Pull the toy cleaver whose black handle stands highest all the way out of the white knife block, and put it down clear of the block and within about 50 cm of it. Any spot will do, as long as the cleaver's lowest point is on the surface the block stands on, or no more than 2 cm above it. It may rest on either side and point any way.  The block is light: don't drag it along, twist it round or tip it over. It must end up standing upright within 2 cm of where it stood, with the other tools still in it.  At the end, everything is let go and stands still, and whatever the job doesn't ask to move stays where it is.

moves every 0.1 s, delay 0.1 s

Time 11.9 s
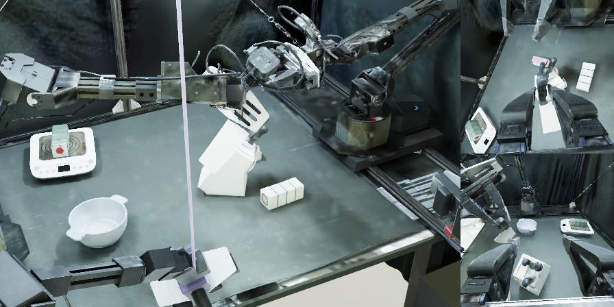C533 R510661566408504460460496591063 L498664546520564574572541445014

L469511515486495503490
L468514515485495503490
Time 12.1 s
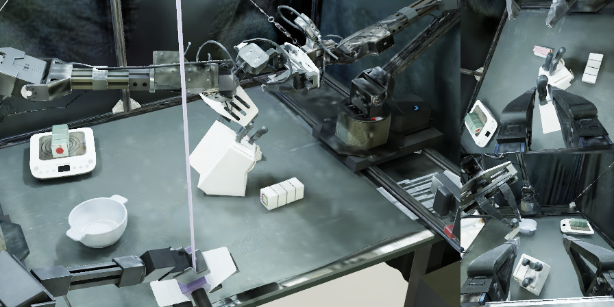C533 R510661566408504460460496591063 L493666548517570569573539443014

L469513514486495503490
L467515518486494502490
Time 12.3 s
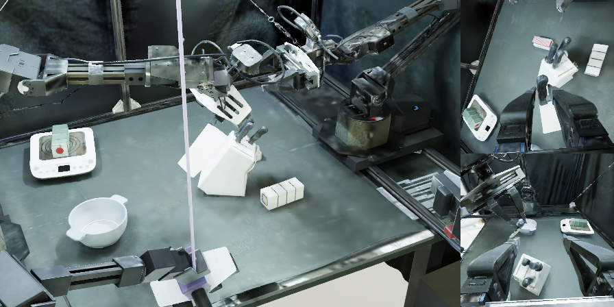C533 R510661566408504460460496591063 L488669551513576563573536442014

L466517518485494502490
L468517518485494502490
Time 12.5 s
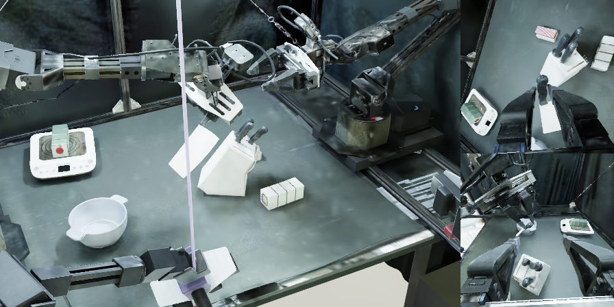C533 R510661566408504460460496591063 L483672553510581557574532441014

L467517519485492501490
L467520518485492500490
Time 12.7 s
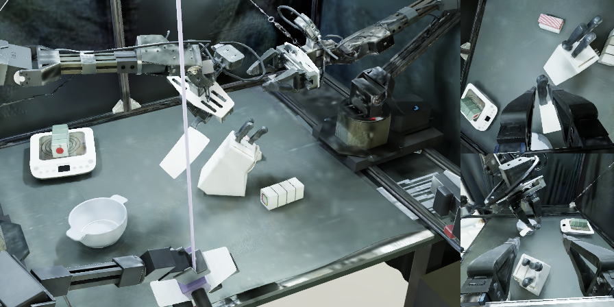C533 R510661566408504460460496591063 L478676557507586550576528442014

L468519518486492500490
L469521519486492499490
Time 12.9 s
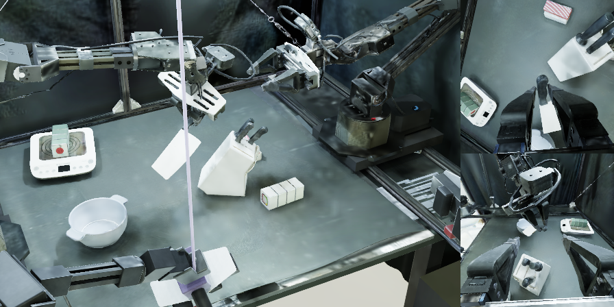C533 R510661566408504460460496591063 L473680561504590543578524443014

L468523518486491499490
L468523518486491499490
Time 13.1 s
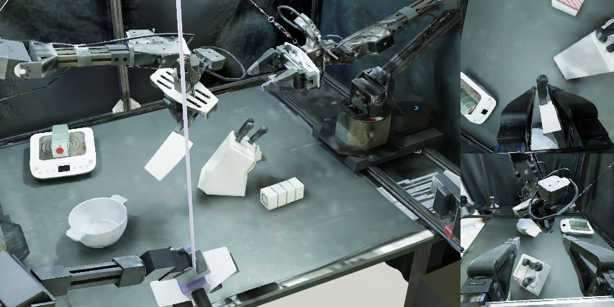C533 R510661566408504460460496591063 L468684564502593536581519445014

L470524518487490498490
L470526518487490498490
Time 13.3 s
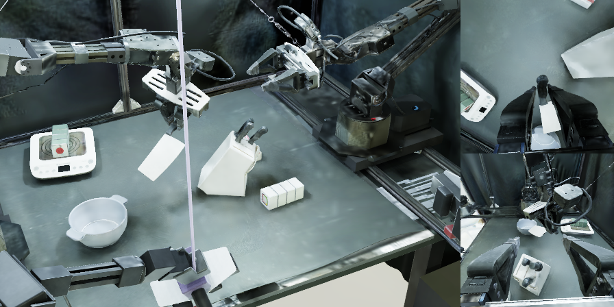C533 R510661566408504460460496591063 L463688568502596530584515448014

L471531516487490498490
L479525511490493499490
